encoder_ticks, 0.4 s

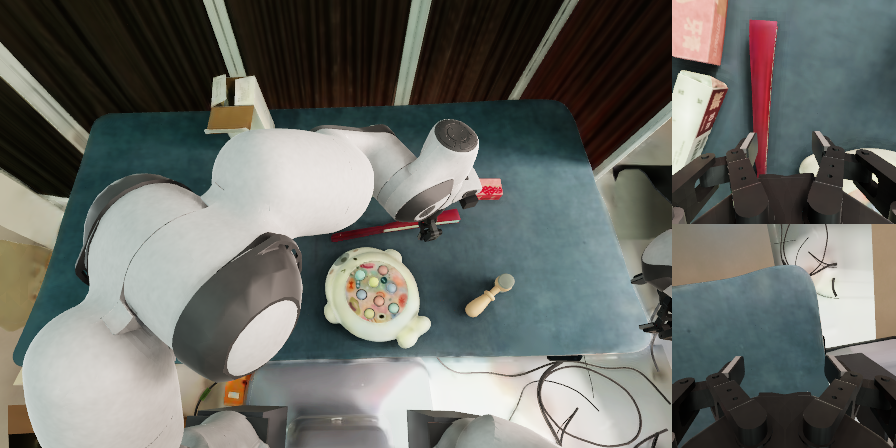R joints -28 -11 -20 -152 -6 142 9, 280 -557 157, 0 0 -100, -99 12 0, 81. L joints -20 32 -23 -109 18 138 -23, 477 -159 82, 0 0 -100, -96 -28 0, 54. Camera 112 6 875, 41 3 -91, 3 -100 -2
1728,1928,1817,317,1982,3664,2146,81,1825,2412,1791,805,2252,3617,1781,54

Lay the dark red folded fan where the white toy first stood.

1728,1928,1817,317,1982,3664,2146,81,1850,2422,1790,818,2252,3614,1833,54
